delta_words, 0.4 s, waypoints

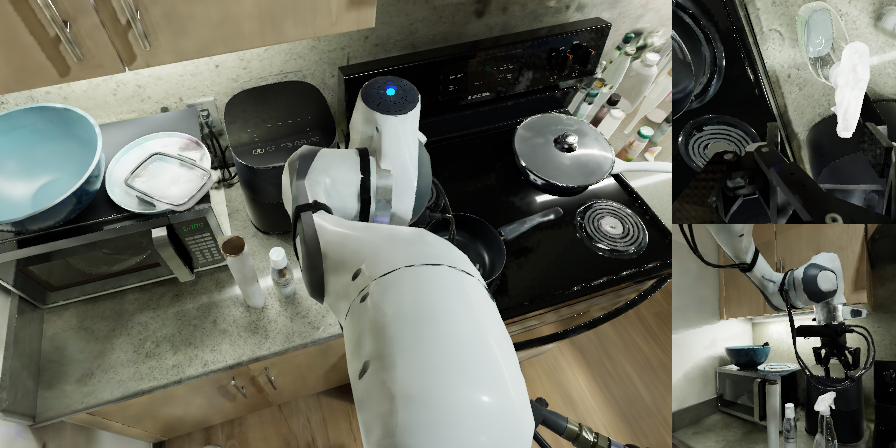R 56 671 458, -2 98 19, -100 -2 -2, 62. Camera 1007, 0 84 54, 100 0 0

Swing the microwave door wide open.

R left 173 up 2 near 24 tipaway 4 ccw 7 close 1
